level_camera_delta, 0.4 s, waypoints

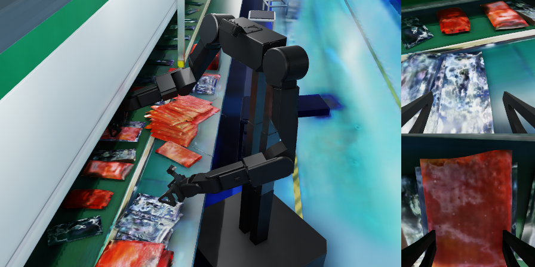R -423 1151 1696, -30 95 2, 10 1 100, 78. L -141 1139 1239, -81 53 26, 34 6 94, 90. Base. Camera 1225, 0 56 83, 100 0 0

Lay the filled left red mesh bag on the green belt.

R484539527501501501459 L505504488499499499501
